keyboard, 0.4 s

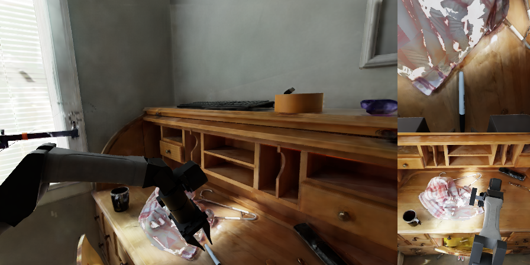R 8 394 472, 36 88 30, 81 -45 37, 22. Camera 467, -1 18 98, 100 3 0

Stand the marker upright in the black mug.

> d6 f26 w17 x1
